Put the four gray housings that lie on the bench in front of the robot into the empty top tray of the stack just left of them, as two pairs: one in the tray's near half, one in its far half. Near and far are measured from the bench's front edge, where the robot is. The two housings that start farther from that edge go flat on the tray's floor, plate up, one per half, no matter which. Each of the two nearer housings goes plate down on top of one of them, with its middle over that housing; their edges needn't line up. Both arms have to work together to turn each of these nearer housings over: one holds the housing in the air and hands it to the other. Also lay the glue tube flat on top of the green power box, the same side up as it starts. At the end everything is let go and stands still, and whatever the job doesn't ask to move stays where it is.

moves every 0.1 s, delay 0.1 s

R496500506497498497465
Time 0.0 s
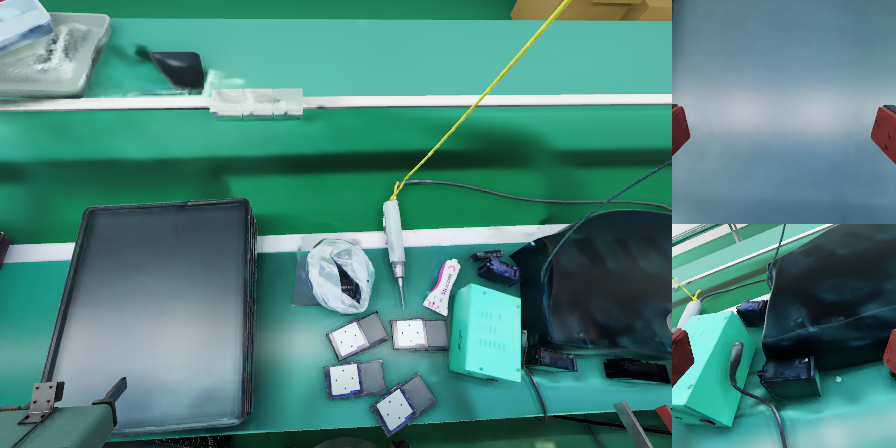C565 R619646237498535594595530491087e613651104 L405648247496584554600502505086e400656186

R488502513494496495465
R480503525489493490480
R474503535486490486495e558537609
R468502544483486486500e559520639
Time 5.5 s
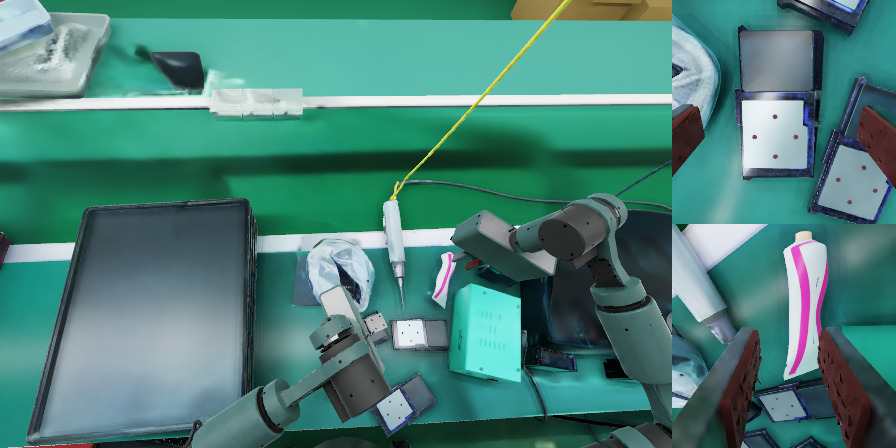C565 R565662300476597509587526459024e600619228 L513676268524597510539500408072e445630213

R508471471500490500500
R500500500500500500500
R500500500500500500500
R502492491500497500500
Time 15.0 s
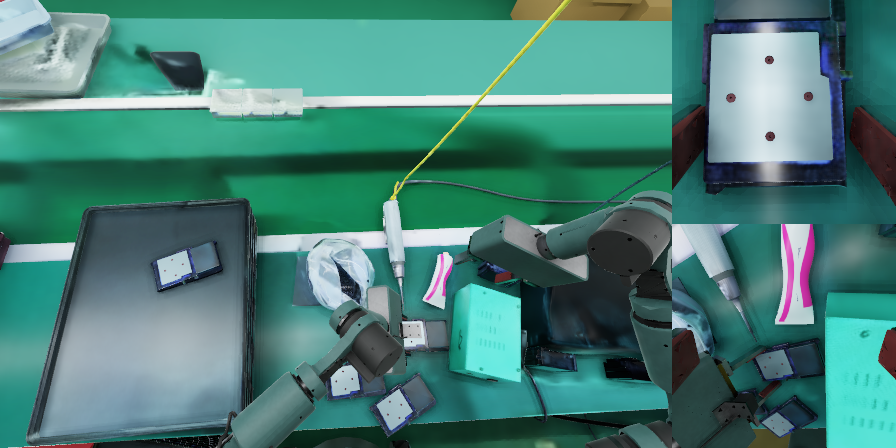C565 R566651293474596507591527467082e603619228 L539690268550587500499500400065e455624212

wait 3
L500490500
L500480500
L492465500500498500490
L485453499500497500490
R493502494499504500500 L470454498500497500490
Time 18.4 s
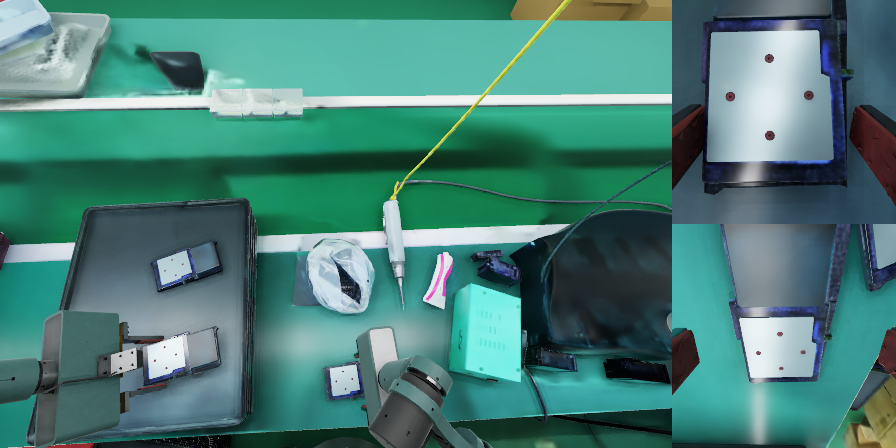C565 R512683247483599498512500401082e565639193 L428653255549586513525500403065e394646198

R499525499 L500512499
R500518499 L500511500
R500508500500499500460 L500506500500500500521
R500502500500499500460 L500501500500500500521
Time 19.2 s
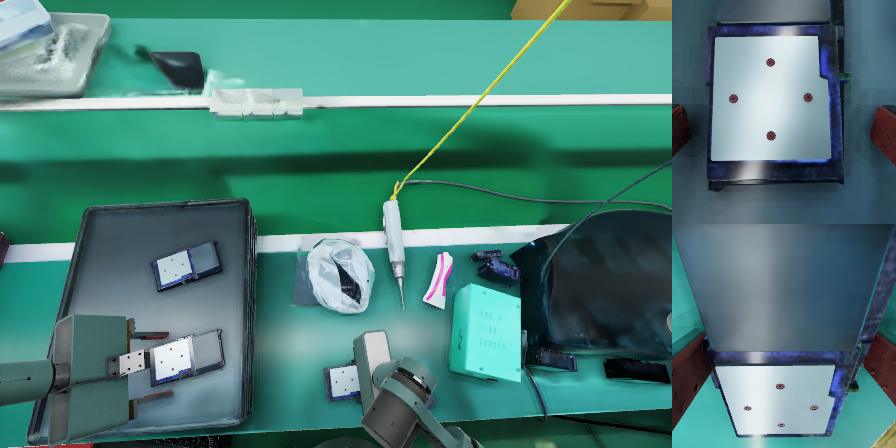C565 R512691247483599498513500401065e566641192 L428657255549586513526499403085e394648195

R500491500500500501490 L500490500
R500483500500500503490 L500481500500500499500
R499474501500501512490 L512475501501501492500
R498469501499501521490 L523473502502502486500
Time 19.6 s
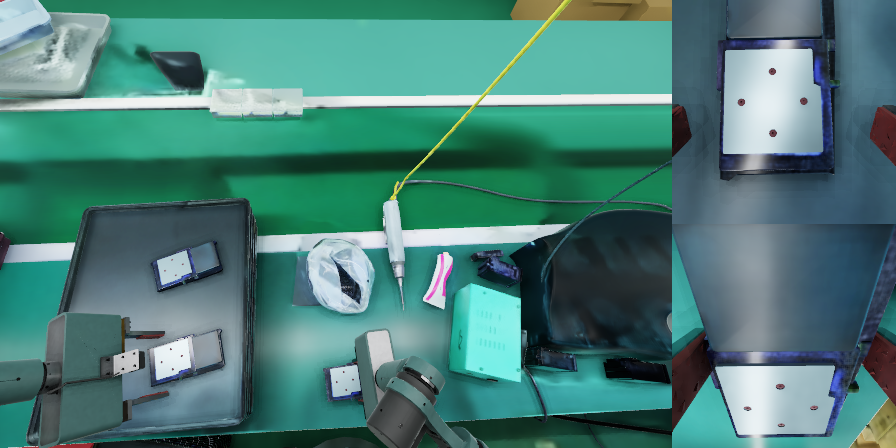C565 R512686247478598498513500401065e566641192 L429652255551585512525499403085e395646197

R499465503498501526490 L541472503503504479500
R499462504498502528490 L553473503503504474500
R500462507499502529490 L558476503503504473500
R500462508499502529490 L561478503503505472500
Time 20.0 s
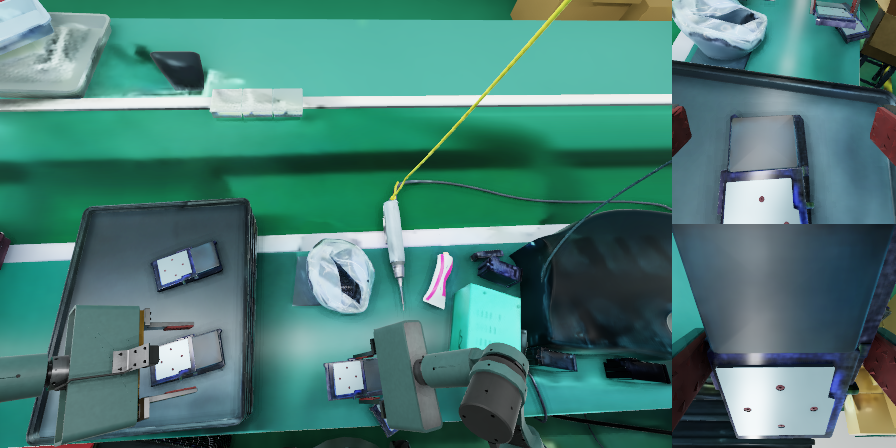C565 R511668249438578495510502401065e571646190 L450639257579560514519497402085e408649198

R500462509498502529490 L560480502503504473500
R500461511499501530490 L561480502503504472500
R501463513499502529490 L561480502502505472500
R501462513498502529490 L560480502502505472500
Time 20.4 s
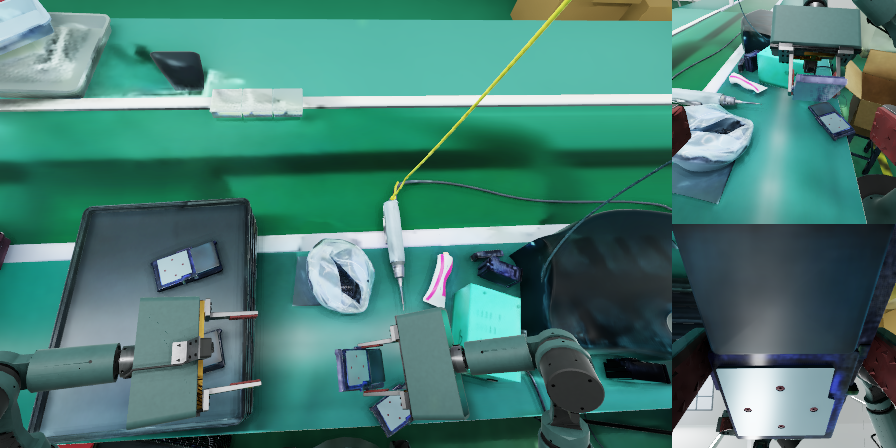C565 R511652253410544495507502400065e573649190 L477630259597521510511498401085e426652193

R501462514498501529490 L556481501502504474500
R501463514498501529490 L551482502502504476500
R501466513499502526490 L537486502501503483500
R502468511499502524490 L524490501500502489500
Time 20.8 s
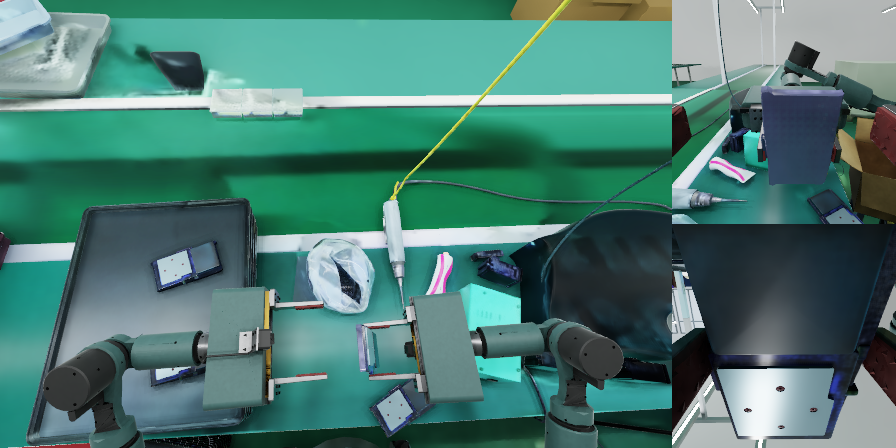C565 R511638258400507496505501400065e574649191 L496623261599490504504500400085e440652190

R501477507499501517490 L512495500501501494500
R501484505499500512490 L503499499
R500492502499500506490
hold
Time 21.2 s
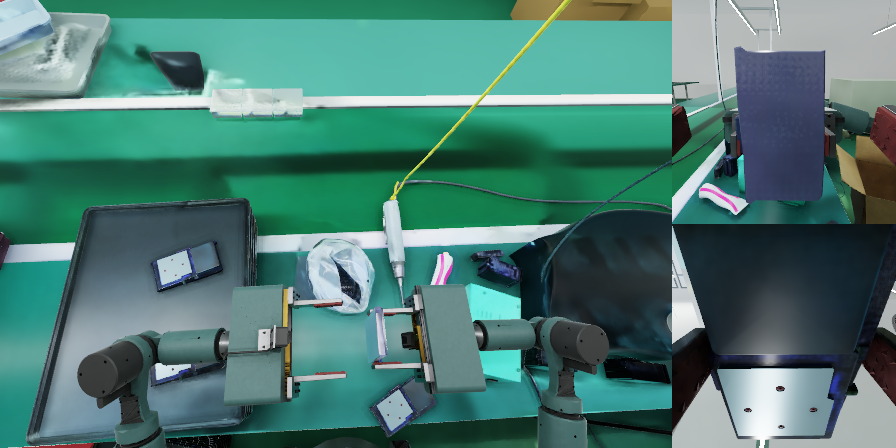C565 R512629261401484497503500400065e573649191 L501621261598482503503500400085e444651189

hold
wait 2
L508500500
L517501501499500501500
L523499500
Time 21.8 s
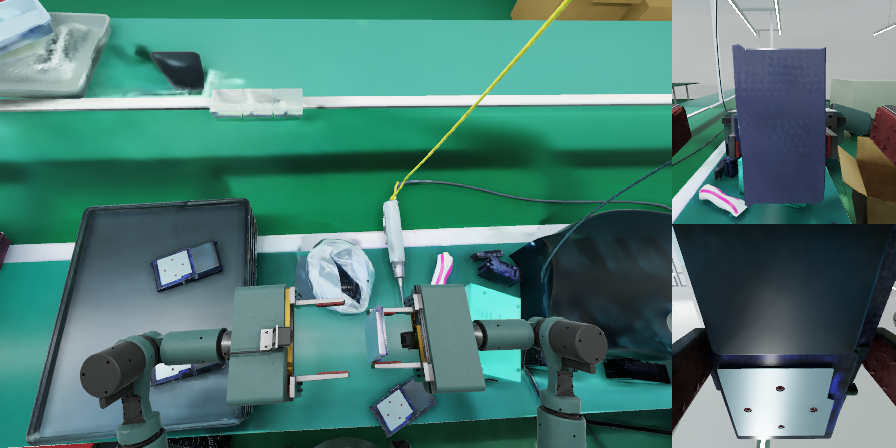C565 R512629261401483497503500400065e573648191 L504621261598483503503500400085e446651189

L526497500
L521497500
L515497500
L507498500500499500460
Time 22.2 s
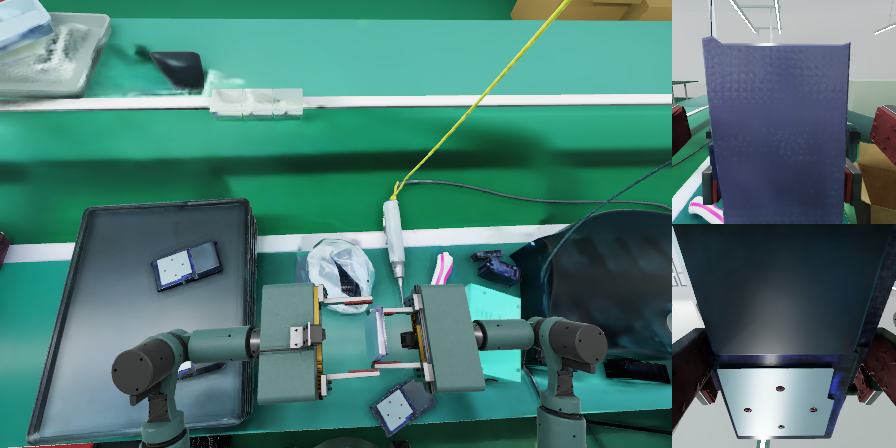C565 R512629261401483497503500400065e573648191 L513620262598483503503500400085e450649188

L502500500500499500460
L500501500500500500460
L500500500500500500460
L500500500500500500460
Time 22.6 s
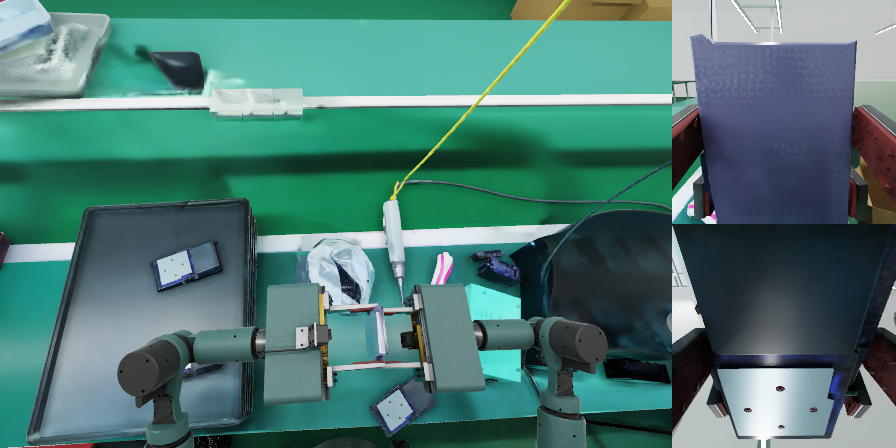C565 R512629261401483497503500400065e573648191 L513620261598483504504500400065e451649188

L500500500500500500460
R501500500500500500522
R501500500500500500522
R509502500501500498516 L491502500
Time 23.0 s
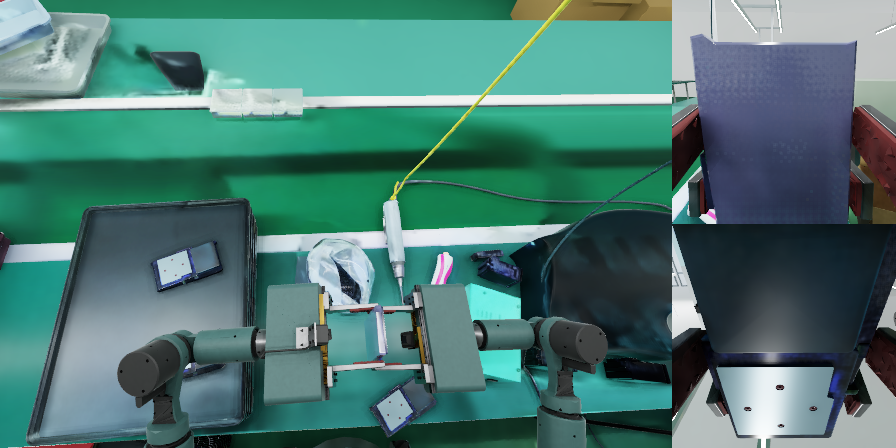C565 R512629261401483497503500400085e574649192 L513620262599484504504500400065e450650188

R517504500501499496500 L482503500499500501490
R521511497504497487500 L468507505498498511490
R520517494506496478500 L458510510497497520490
R519522491507495474500 L452511518496495525490
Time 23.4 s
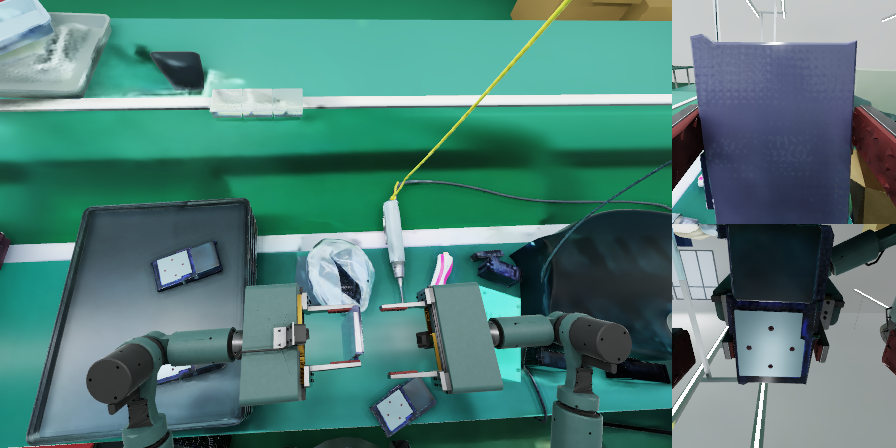C565 R518632260400497493507504400085e577649194 L503623262600494506506497400065e444650190

R517525488507495472500 L450512523495495528490
R515527487507495471500 L449513527496495530490
R514528488508495472500 L450513528496495530490
R512528487508494472500 L450512530496494529490
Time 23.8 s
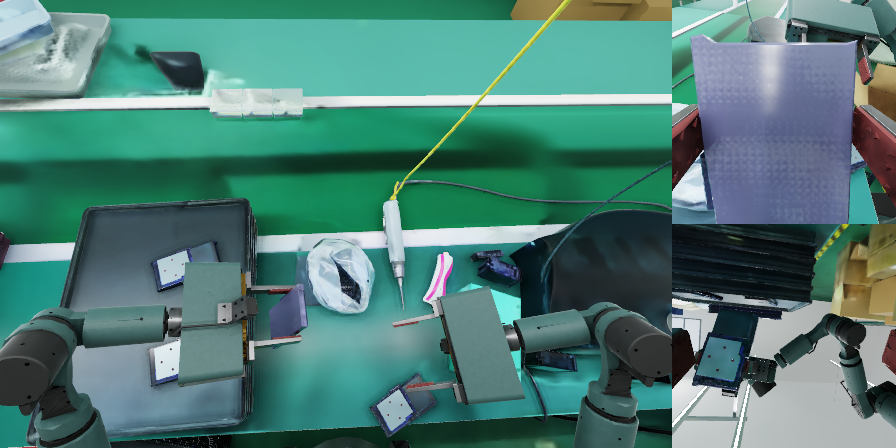C565 R526644254411544488519512403085e583648199 L479630273590541512516492402065e425642205

R512529487507494471500 L451512531496494529490
R512528486507495471500 L452513531495495529490
R511528486508495471500 L451514532495495529490
R511528486508494472500 L453513532495494529490
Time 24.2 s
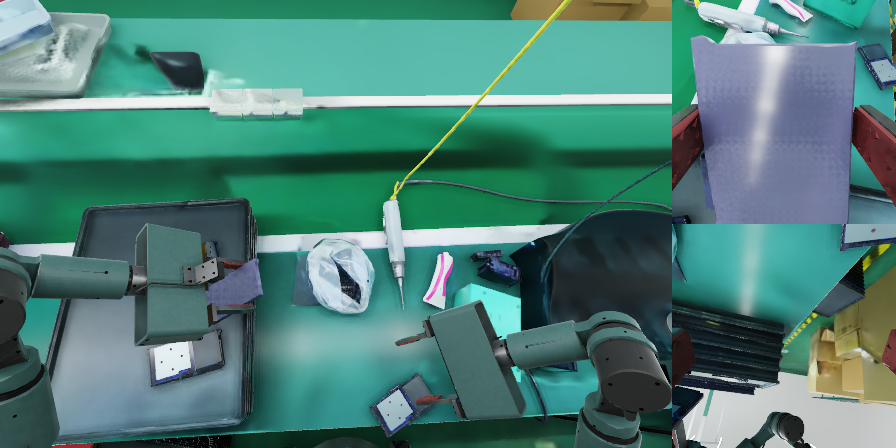C565 R531657249440579489533513406085e583646200 L458637285563577512527492404065e413626218

R511527486507494472500 L453513532495494529490
R511528486507495471500 L457514530496495526490
R511528486507495471500 L462514527496496524490
R511525487507494474500 L475513518497497518490
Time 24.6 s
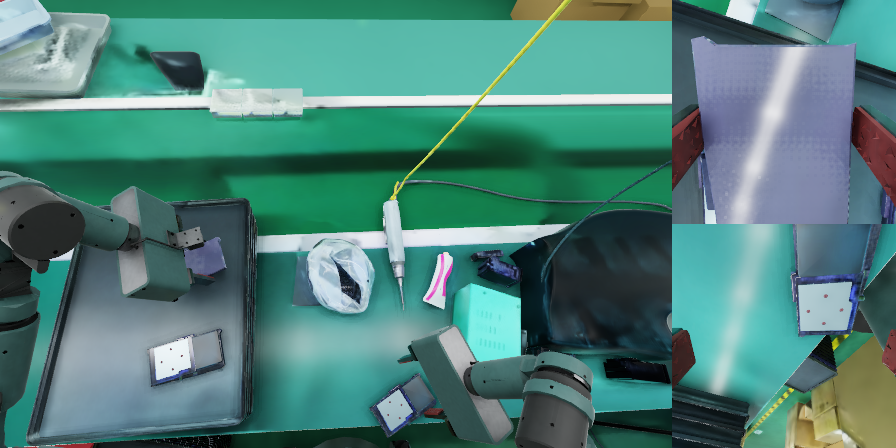C565 R536669243479598497545507411085e581646198 L439644297527596507537496407065e409610226

R511522488506495476500 L485512510498498512490
R508516491504497482500 L494506505500499505490
R506511495503498488500 L499500502
R503506497502499495500
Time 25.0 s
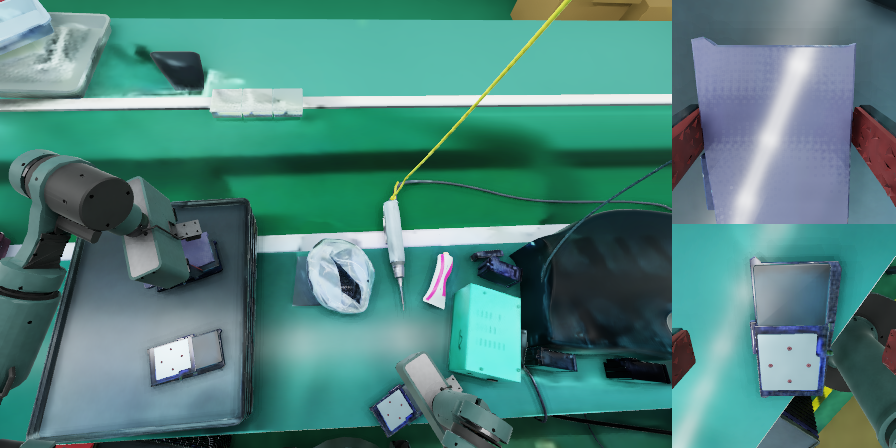C565 R539676239506600505552501414085e579646196 L436647300516598506539499408065e410603228

R501501499
hold
hold
hold
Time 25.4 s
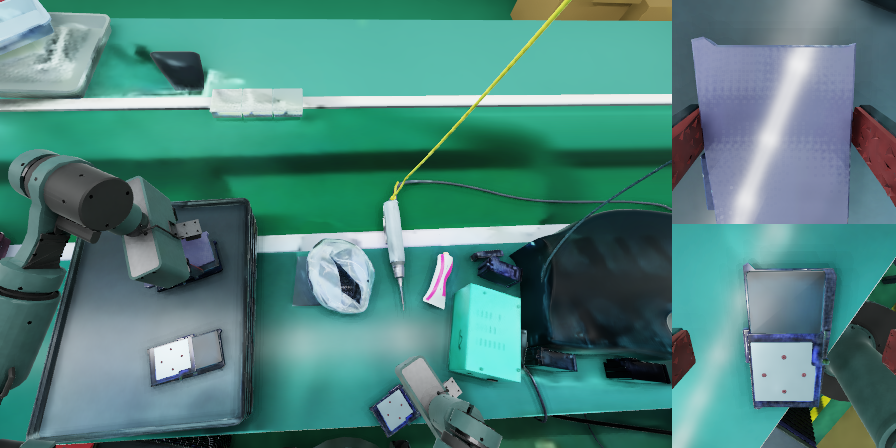C565 R539677239507600505552501414085e580647195 L436647300516598506539499408065e410604228

R501510499 L500506500
R502519498 L500511500
R502527498499500499500 L500514499
R502532499 L500514500
R501525499 L500513500
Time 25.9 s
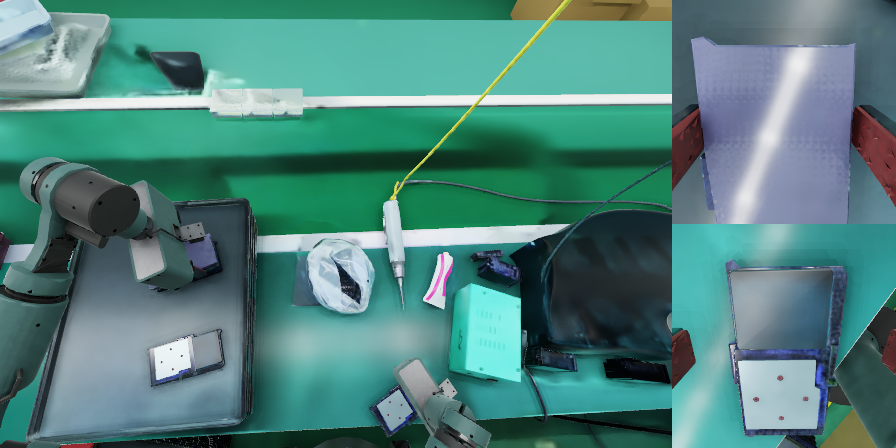C565 R540687238508600505551500414085e582650192 L436652300517598506539499408065e410606228

R501517499 L500511500
R501509500499500500460 L500506500500501501522
R500502500499500500460 L500502500500501501522
R500499500500500500460 L500500500500500500516
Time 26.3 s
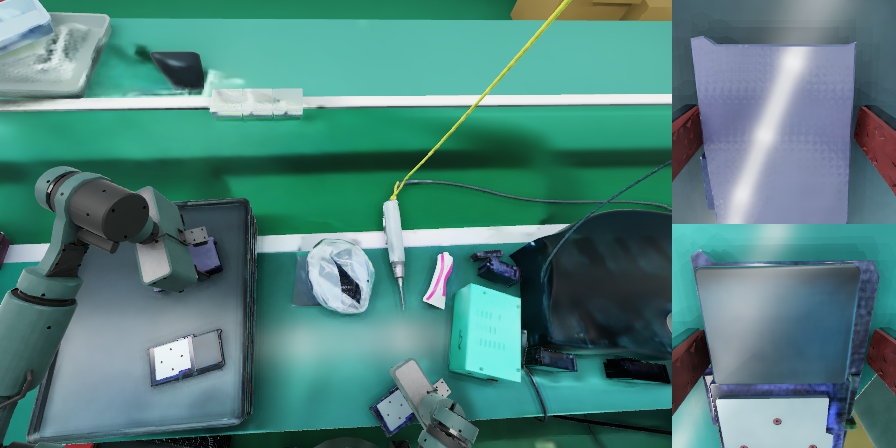C565 R540691239508600505551500414065e583651191 L436655300516599506539500408085e410608227

R500500500500500500460
R500500500500500500460
R500500500500500500460
R500491500500500501490 L500490500500500499500
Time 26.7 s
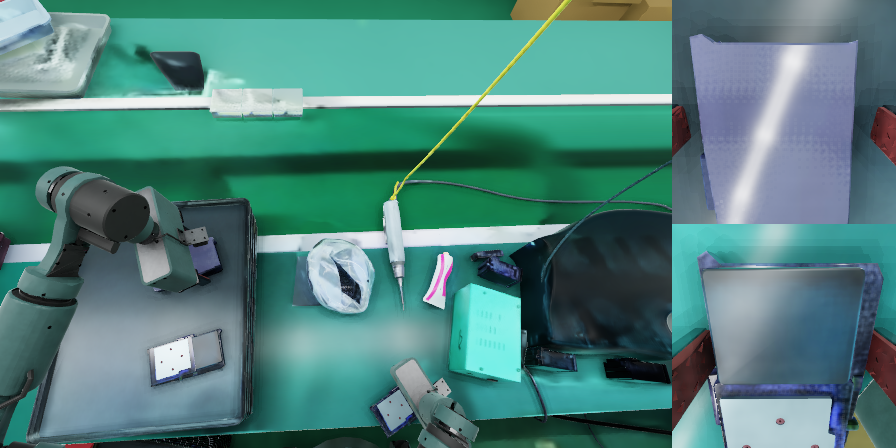C565 R540691239508600505551500414065e583651191 L436655300516599506539500408086e410607227

R500481500499501503490 L500481500500500498500
R497473502497503512490 L510477494502502491500
R493467504495505521490 L519476489503503484500
R489463509494507525490 L530477481504504477500
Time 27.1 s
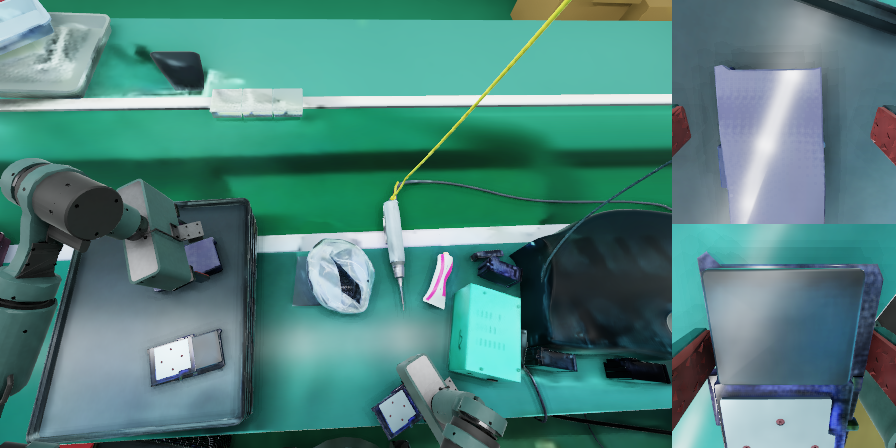C565 R539681239491600499547504412065e583650193 L440645298529595509535498407086e409611226

R485463512493507527490 L538480474505505473500
R482464514493507528490 L541484472504505471500
R481464516493508529490 L543486472504505471500
R480465517493508528490e491495504 L545487470505505471500
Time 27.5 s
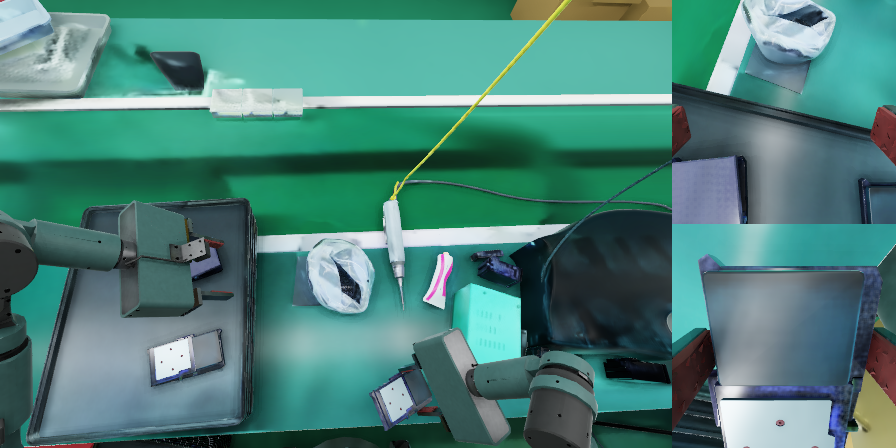C565 R532665245451586491534510406065e582649196 L458636287566574513526493404086e412626218

R480466518493508528490e490495503 L545487469505506470500e530542471
R478466518493507529490 L545487469505506469500e534538468
R479467519493507528490 L545487470504505470500
R478466520493507529490 L545487469504505470500
